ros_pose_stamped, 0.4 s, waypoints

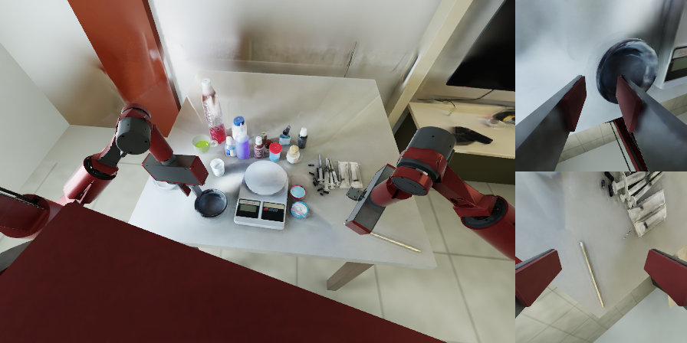R 482 -141 107, 34 0 -94, 90 -28 33, 92. L 388 333 67, 1 -25 -97, 6 -97 25, 32. Base. Head 19 54. Camera 93 23 711, 55 19 -81, 33 -94 1
right_pose: {position: {x: 0.4817, y: -0.1413, z: 0.1070}, orientation: {x: 0.789, y: 0.589, z: 0.139, w: 0.105}}
right_gripper: {position: 0.0918}
left_pose: {position: {x: 0.3880, y: 0.3329, z: 0.0670}, orientation: {x: 0.992, y: 0.032, z: -0.001, w: 0.125}}
left_gripper: {position: 0.0323}
base: {forward: 0.0000, left: 0.0000, turn_left: 0.000}
head: {pan: 0.340, tilt: 0.949}

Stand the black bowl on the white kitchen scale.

right_pose: {position: {x: 0.4818, y: -0.1412, z: 0.1072}, orientation: {x: 0.789, y: 0.589, z: 0.140, w: 0.105}}
right_gripper: {position: 0.0917}
left_pose: {position: {x: 0.3869, y: 0.3293, z: 0.0299}, orientation: {x: 0.992, y: 0.033, z: 0.005, w: 0.123}}
left_gripper: {position: 0.0320}
base: {forward: 0.0000, left: 0.0000, turn_left: 0.001}
head: {pan: 0.338, tilt: 0.947}
